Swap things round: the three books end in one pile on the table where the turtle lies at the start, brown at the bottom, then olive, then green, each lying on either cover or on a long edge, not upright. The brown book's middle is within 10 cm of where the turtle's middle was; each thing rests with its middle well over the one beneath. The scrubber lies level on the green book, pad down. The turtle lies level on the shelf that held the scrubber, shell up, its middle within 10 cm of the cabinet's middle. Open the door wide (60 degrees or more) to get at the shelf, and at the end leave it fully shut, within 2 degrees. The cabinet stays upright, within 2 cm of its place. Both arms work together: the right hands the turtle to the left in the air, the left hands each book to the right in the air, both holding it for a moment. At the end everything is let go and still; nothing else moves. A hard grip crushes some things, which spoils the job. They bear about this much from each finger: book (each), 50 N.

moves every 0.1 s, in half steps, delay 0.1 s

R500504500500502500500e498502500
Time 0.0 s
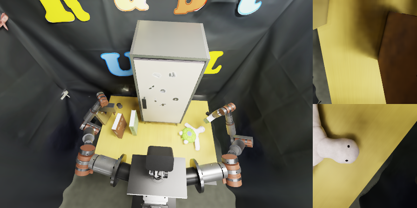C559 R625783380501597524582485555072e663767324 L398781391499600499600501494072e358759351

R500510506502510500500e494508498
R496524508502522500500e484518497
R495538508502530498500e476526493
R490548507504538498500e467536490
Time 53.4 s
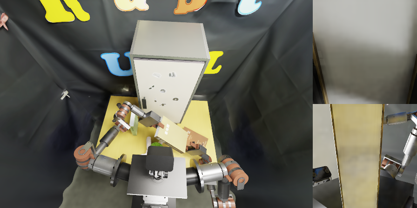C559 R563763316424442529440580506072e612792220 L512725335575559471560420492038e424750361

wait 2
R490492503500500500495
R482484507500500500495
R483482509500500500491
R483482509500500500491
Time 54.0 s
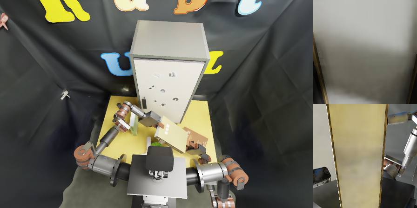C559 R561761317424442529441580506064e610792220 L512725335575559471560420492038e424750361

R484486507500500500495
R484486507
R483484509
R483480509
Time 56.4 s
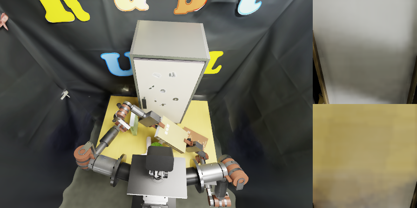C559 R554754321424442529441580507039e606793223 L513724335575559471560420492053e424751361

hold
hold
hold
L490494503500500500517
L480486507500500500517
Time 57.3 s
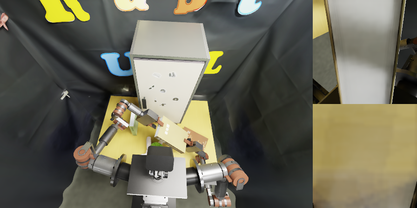C559 R554754321424442529441580507039e606793223 L508721337575559471559420492072e420747364

L480484507
L480486507
L490492505
L498496502
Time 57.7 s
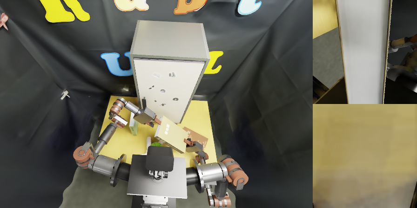C559 R554754321424442529441580507039e606793223 L504717338576558471559420492072e418745365

hold
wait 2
R514534505496502492500e520498495
R559614510484506471500e571492482
R625694512473512448500e626478470
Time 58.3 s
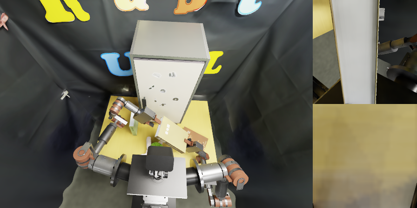C559 R559765322420451534449586504039e615791221 L504717338576558471559420492072e417744366

R689718504470516434500e662462468
R724686498476516433500e667448480
R710628497482512443500e642446493
R636566498490506465500e588462501
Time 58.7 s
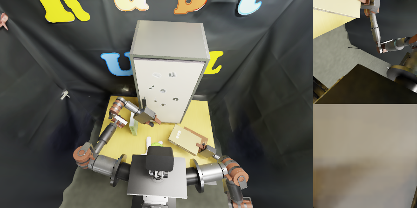C559 R602804323413498549492599490038e641785217 L504717338576558471559420492072e417744366

R554520499497500486500e536484502
R510504499
hold
hold
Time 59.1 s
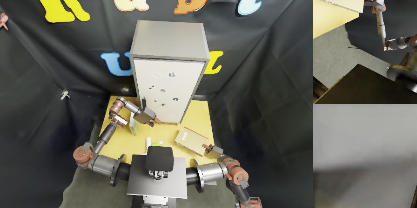C559 R609806322413504549498599488038e651781219 L504717338576558471559420492072e417744366

hold
R524514529499504486500e515502515
R575534584500510464500e547506547
R588528595502512464500e554506557
R545508551501506482500e528502530
R509500509
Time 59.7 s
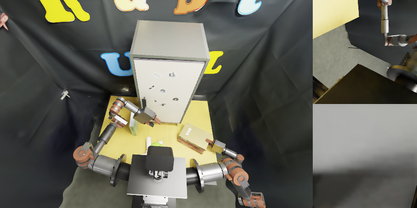C559 R622812337419522554518598487038e657782225 L504717338576558471559420492072e417744366

hold
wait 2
L489536511509494511500e488500503
L458610537530480536500e462496508
L429648554543472551500e446490509
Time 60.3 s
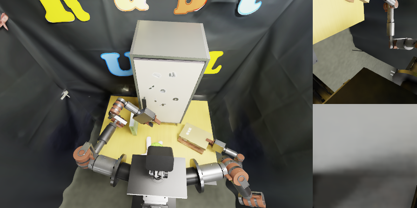C559 R622812337419522554518598487038e658782226 L500728342569570483569429489072e414744366

L435614546535478542500e456492507
L471548520515492517500e480496503
L494508502
hold
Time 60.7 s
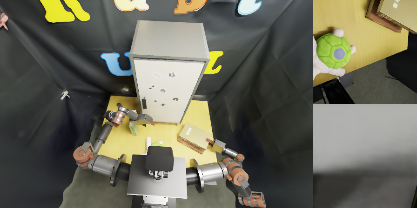C559 R622812337419522554518598487038e658782226 L491743348555583501583445487072e408743367

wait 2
L481524523506494508500e486504501
L433578578522484531500e452510499
L369626624537478554500e418516495
L326638631540478566500e399522488
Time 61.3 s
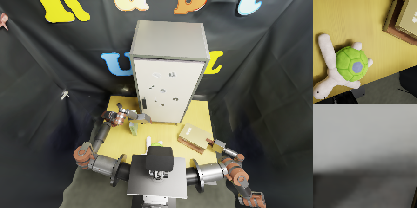C559 R622812337419522554518598487038e658782226 L477758364536591520593466488072e399744367

L322614603532482564500e409518486
L371568558519488545500e437510488
L451526517507496518500e478502495
L490506505
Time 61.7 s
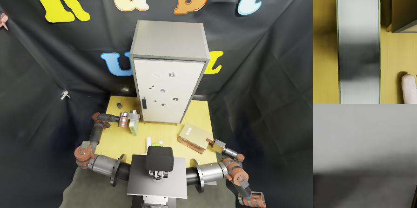C559 R622812337419522554518598487038e658782226 L450774378502593537600500494072e385747365

hold
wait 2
R498508500 L500510504500500500495
R498516502 L501520510500500500495
R498520502 L501526510498500500491
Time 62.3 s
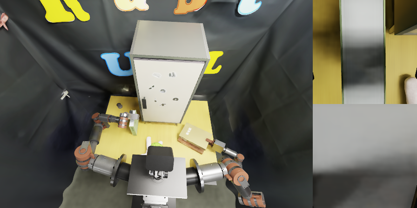C559 R622813337419522554518598487038e657783226 L450776379502593538600500494069e384748364

R498520502 L499528510498500500491
R498516502 L499524510500500500494
R498516502 L499524510
R498518502 L499526510
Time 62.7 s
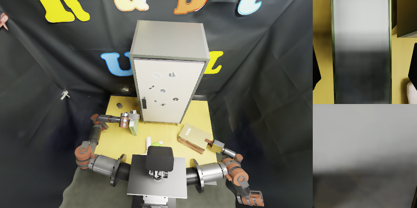C559 R622817337419522554518598487038e656784227 L450781382503593537600500494060e382750362

R496518502 L499526510
R496518502 L499526510
R498518500 L498524508e499522488
R500510500500500500535 L498512504500500502495e504518492
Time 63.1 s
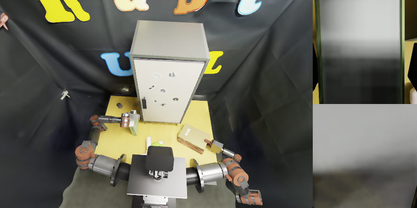C559 R621821337419522554518598487038e655785228 L450787384502593537600500494060e380753361

R500502500500500500534 L502504500500500500495
R500500500500500500516 L502500500500500500491
L500500500500500500491
L500500500500500500491
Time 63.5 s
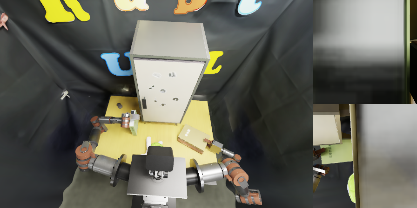C559 R621822338419522554518598487072e655785229 L451787384503593537600500494049e380755360

L498500500500500500491
L500500500500500500491
L500500500500500500491
L500500500500500500491
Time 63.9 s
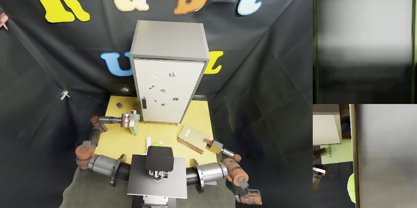C559 R621822338419522554518598487072e655785229 L451787384502593537600500494040e380755360

L500500500500500500495
L500500500500500500495
R502506500495500490500 L500500500500500500495
R502510498489500481500 L500500500500500500506
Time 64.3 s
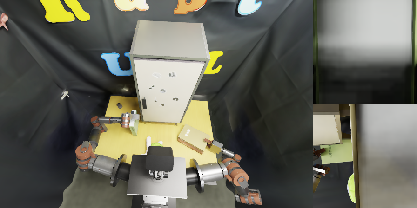C559 R621822338419525554520597486072e656784228 L451787384502593537600500494040e380755360

R504512496487500479500
R504514496487500479500
R504514494485500479500
R506512494485498479500 Le508514494
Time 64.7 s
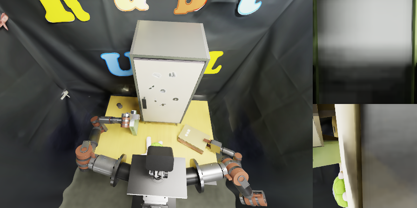C559 R622825337424540551533591477072e660781226 L451787384502593537600500494040e380755360

R513506489493498488500 Le510516493
R521500485
R523498485
R523498485
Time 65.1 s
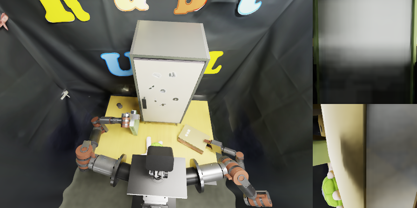C559 R625825335427548548540588473072e665777225 L451787384503593537600500493039e381756360

R523498485
R521498487
R513488491 Le510516493
R510478493 Le510516493
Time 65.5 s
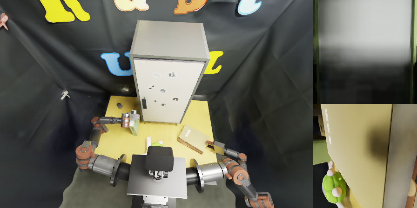C559 R630824332427548549540588473072e665775223 L451787384502593537600500494039e382757359

R508476494
R508476494
R508476496
R506484498e492504496
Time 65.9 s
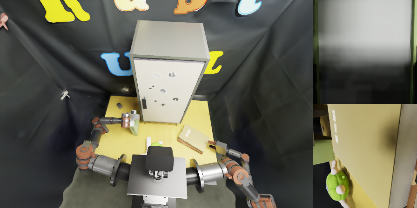C559 R632819331427548549540588473072e666773222 L451787384502593537600500494039e382758359

R504488496e488510499 L500488500
R504484498 L500476500
R506482498 L500470500
R506484498 L502472500
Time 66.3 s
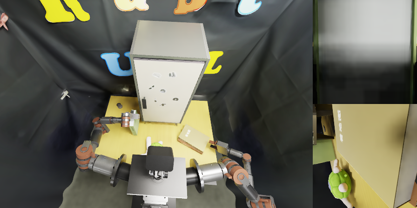C559 R632815330427548549540588473072e666773221 L450784384502593537600500494039e384757360

R506484496 L502472502
R506482496e490508499 L500472502
R506482496e488512499 L500470502
R504486500 L502476500
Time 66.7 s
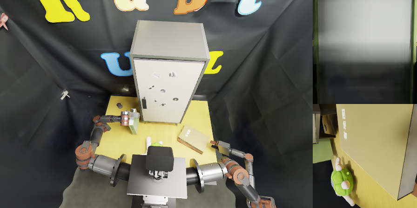C559 R633812329427549548540587473072e666773220 L450778384502593537600500493039e385754362

R502494500 L502490500
hold
hold
hold
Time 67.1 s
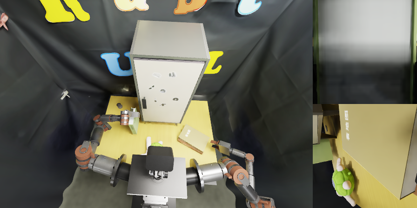C559 R634811329427549548540587473072e665773220 L451776384502593537600500493039e386752363

L502498494498500500500e498494502
L504496474492502498500e493480508
L503492452484504497500e487462515
L498488438480502499500e483452517
L492490434480502501500e485450517
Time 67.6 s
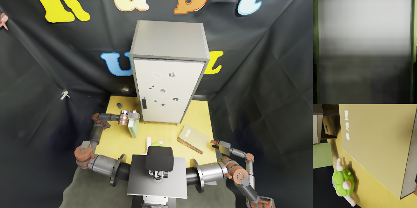C559 R634811329427549548540587473072e665773220 L451775374503596526600499493039e384746365

L488492441482502503500e485456513
L488492465490498503500e493472508
L495496488e498490502
hold
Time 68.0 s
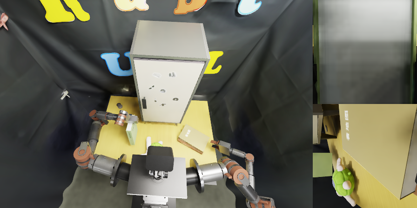C559 R634811329427549548540587473072e665773220 L449774366502598518600499493039e382740367

hold
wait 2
L506498500498502500500e502494502
L518494495498506498500e506482506
L535488490498508494500e509468511
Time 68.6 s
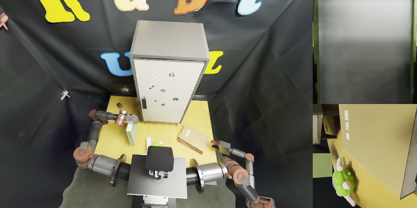C559 R634811329427549548540587473072e665773220 L451773365503598517600498491039e383737368

L551482483495510490500e513450515
L561476476493514490500e515436517
L568470472493514488500e519420517
L572468468491514487500e519410513
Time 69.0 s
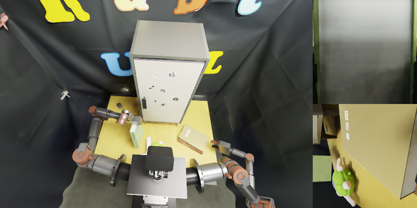C559 R634811329427549548540587473072e665773220 L464769359513599511598489482039e386724370

L576460463491512487500e521398509
L578456461489508485500e522390503
L576452463489506483500e518388495
L576448467489502483500e517382485
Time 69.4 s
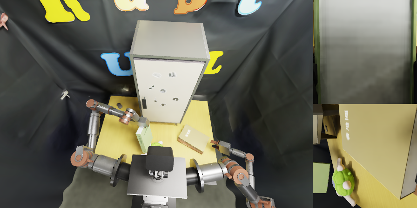C559 R634811329427549548540587473072e665773220 L479761351524597501594477477039e389705371

L575444473491498483500e515382477
L575436481491494479500e512384469
L571432490493492476500e508392461
L572426500494490474500e505396456
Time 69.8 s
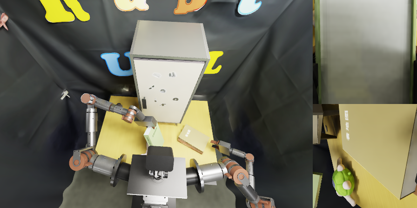C559 R634811329427549548540587473072e665773220 L499747345542590493589457483039e392678365

L567422510496486474500e505404452
L561422516497484476500e503416452
L553426519499486478500e503428454
L543432521501488478500e499442458
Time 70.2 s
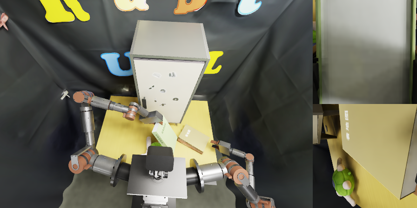C559 R634811329427549548540587473072e665773220 L513730347559580496580440494039e393661356

L533440522501490482500e498454464
L523456517501492488500e500468472
L513474509502496492500e499482484
L504490504e500492494
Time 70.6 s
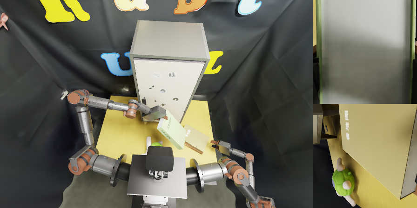C559 R634811329427549548540587473072e665773220 L518720350568573500573432498039e393653350

hold
hold
hold
hold
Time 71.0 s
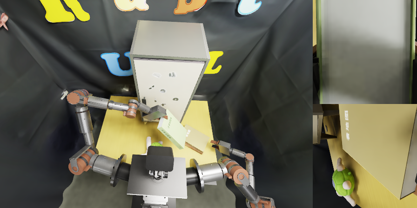C559 R634811329427549548540587473072e664774220 L518720351568573500573432498039e393652349

R488502495500500506500e490506497
R451504485499500520500e463520488
R404500476500500538500e429538482
R362484472505500554500e392552479
R332460478510500568500e367558484
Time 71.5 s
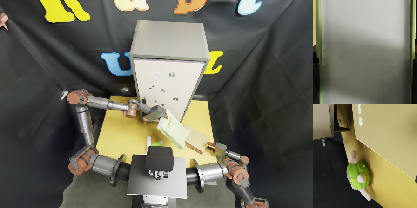C559 R615810324417528548516595474072e650780218 L518720351568573500573432498039e393652349

R317424489517498577500e348556497
R315390497523498583500e334550510
R334364504527498582500e335538520
R368354506527498577500e351524527
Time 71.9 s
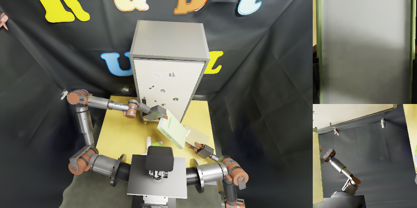C559 R581792323415476547466593486072e623789217 L518720351568573500573432498039e393652349

R400362504526498567500e372512530
R436390502521500549500e403504526
R466432500512500529500e445500515
R488474501505500512500e478500507
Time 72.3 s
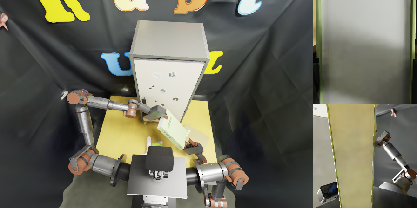C559 R561765323436433538428569501072e598792223 L518720351568573500573432498039e393652349

R498494500
hold
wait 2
R492492504500500500495
R487484511500500500495
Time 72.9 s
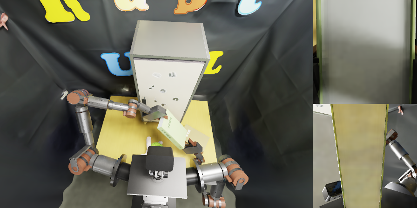C559 R561763323437432538427569501070e596792223 L518720351568573500573432498039e393652349

R485480511502500500491e518504503
R483480511502500500491e526506502
R488486505500498500495
R488486505
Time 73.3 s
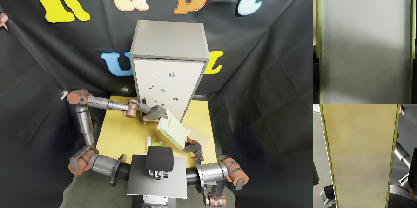C559 R557760326437432537427568502060e598793224 L518720351568573500573432498039e393652349

R485482509
R485480511e516504505
R485480511e522506505
R486486503
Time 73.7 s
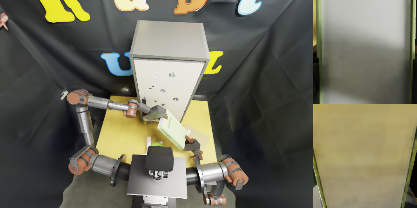C559 R554756328437432537427568501060e599793225 L518720351568573500573432498039e393652349

R496494500500500500495
R500498500500500500495
R500500500500500500491
R500500500500500500491
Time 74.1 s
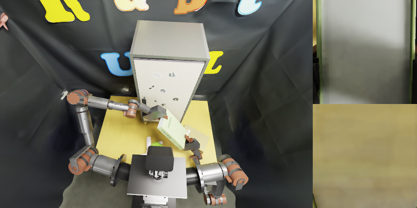C559 R554755328437432537427568501052e600793225 L518720351568573500573432498039e393652349

R500500500500500500491
R500500500500500500491
R500500500500500500491
R500500500500500500491
